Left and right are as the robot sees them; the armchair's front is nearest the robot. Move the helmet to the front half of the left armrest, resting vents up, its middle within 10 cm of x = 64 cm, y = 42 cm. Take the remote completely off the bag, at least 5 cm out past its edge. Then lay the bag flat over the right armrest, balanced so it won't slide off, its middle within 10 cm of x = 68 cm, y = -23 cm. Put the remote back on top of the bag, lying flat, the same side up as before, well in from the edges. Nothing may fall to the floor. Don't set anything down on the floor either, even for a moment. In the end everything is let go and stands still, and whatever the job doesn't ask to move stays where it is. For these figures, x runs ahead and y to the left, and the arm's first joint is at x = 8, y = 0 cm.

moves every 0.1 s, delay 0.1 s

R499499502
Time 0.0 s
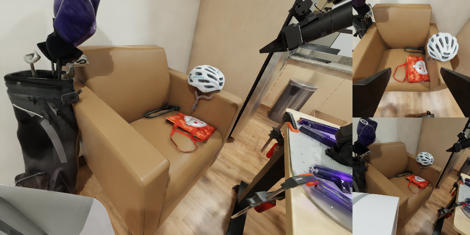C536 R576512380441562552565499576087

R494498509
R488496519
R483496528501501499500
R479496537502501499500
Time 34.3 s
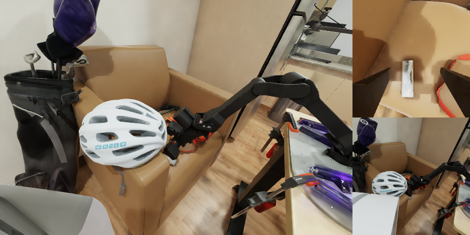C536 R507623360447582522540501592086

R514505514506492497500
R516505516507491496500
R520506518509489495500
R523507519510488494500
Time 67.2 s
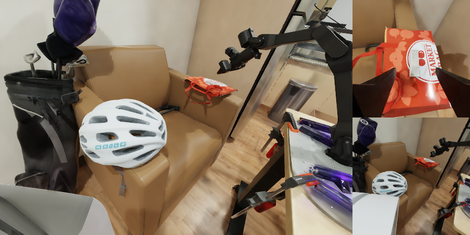C536 R573555452463575555577492563070

hold
hold
hold
hold
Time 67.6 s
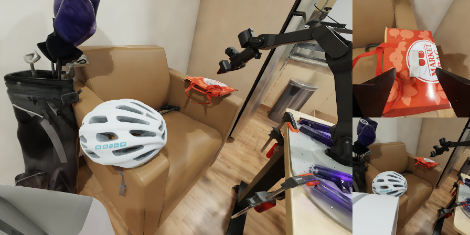C536 R573555452463575555577492563070

done
